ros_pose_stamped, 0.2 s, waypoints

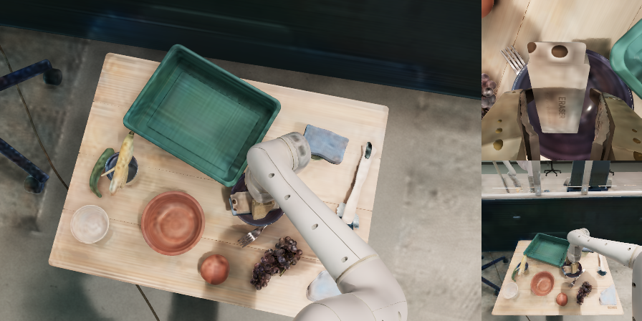R 563 -89 78, -22 18 -96, 91 38 -13, 76. Camera 378 -79 1407, 21 3 -98, 15 -99 1
pose: {position: {x: 0.5630, y: -0.0888, z: 0.0781}, orientation: {x: -0.555, y: -0.819, z: -0.014, w: 0.142}}
gripper: {position: 0.0756}

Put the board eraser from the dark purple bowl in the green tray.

pose: {position: {x: 0.5610, y: -0.0882, z: 0.0727}, orientation: {x: -0.555, y: -0.819, z: -0.013, w: 0.142}}
gripper: {position: 0.0355}
